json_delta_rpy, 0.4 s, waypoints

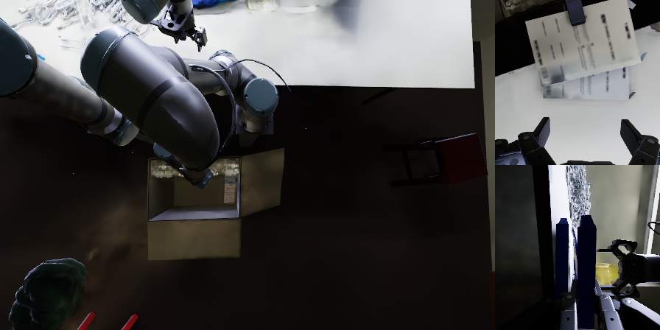R 104 -2 794, 100 -7 0, 0 1 100, 20. L 249 -36 832, -14 5 -99, 32 95 0, 88. Camera -246 -202 1634, 4 -7 -100, -1 -100 7

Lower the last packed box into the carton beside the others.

{"right": {"position": {"x": -47.8, "y": -0.8, "z": 8.9}, "rotation": {"roll": -0.1, "pitch": 0.0, "yaw": 0.0}, "grip": 0.00}}
